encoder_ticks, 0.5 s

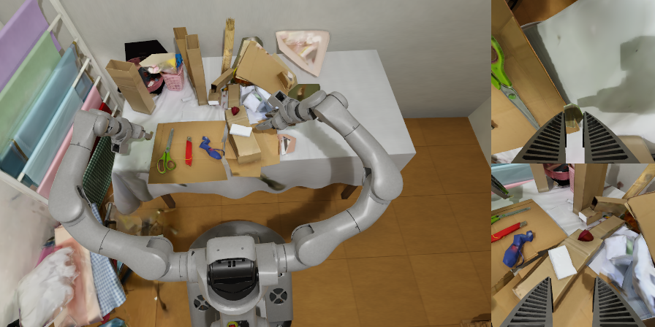R joints 79 -65 -99 -104 92 -71 24, 563 -154 182, 43 46 -78, 76 -65 3, 64. L joints -80 66 117 -85 94 -72 21, 613 365 67, 43 -20 -88, 40 92 -1, 27. Camera -147 -30 1165, 47 -3 -88, -8 -100 -1
2952,1307,921,867,3090,1239,2322,64,1136,2796,3383,1079,3115,1230,2286,27

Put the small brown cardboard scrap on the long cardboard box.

2958,1205,847,952,2758,1378,2685,65,1077,2753,3426,1003,2771,1238,1969,25
